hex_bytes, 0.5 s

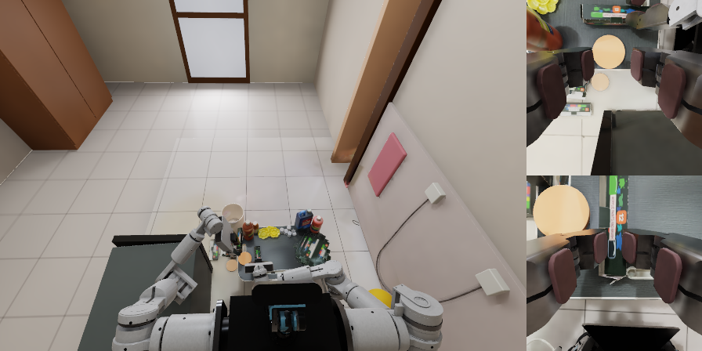R -4 1496 537, -1 91 42, 100 -1 5, 28. L -133 1352 573, 28 96 2, 6 1 -100, 57. Camera 1549, 1 76 65, 100 -2 0

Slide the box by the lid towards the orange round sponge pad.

7DA80D7F5800800800B98800800800800800800710
